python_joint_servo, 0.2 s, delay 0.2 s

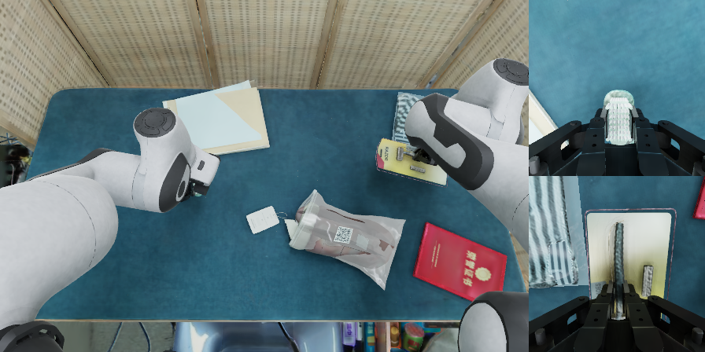R joints -7 33 -4 -97 3 130 42, 669 -361 127, 1 1 -100, -99 16 0, 8. L joints -2 16 -1 -132 1 148 54, 525 227 83, -1 1 -100, -98 22 1, 21. Camera 270 15 871, 36 3 -93, 11 -99 1
right.servo_j([-0.115, 0.579, -0.064, -1.692, 0.059, 2.270, 0.739])
right.gripper.move(0.008)
left.servo_j([-0.042, 0.286, -0.009, -2.305, 0.015, 2.586, 0.947])
left.gripper.move(0.021)

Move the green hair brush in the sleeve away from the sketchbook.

right.servo_j([-0.023, 0.378, -0.066, -1.916, 0.032, 2.290, 0.888])
right.gripper.move(0.000)
left.servo_j([-0.020, 0.152, 0.063, -2.497, -0.010, 2.647, 0.756])
left.gripper.move(0.000)
